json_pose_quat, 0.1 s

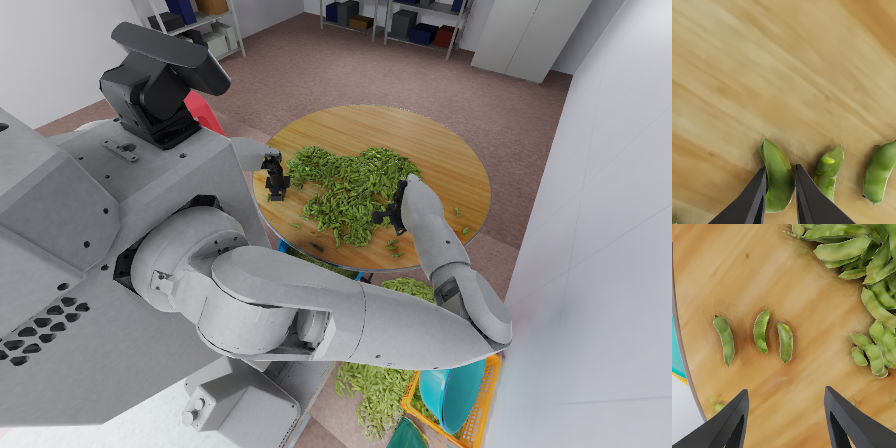R 559 -261 100, -2 1 -100, 71 70 -1, 50. L 506 271 14, 0 1 -100, -58 81 1, 19. Camera -49 -379 906, 50 32 -80, 54 -84 0
{"right": {"position": [0.559, -0.261, 0.100], "rotation": [0.010, -0.385, -0.923, 0.000], "gripper": 0.050}, "left": {"position": [0.506, 0.271, 0.014], "rotation": [0.001, -0.306, 0.952, 0.004], "gripper": 0.019}}

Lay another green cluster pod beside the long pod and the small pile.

{"left": {"position": [0.505, 0.266, 0.013], "rotation": [-0.002, -0.302, 0.953, 0.003], "gripper": 0.032}}
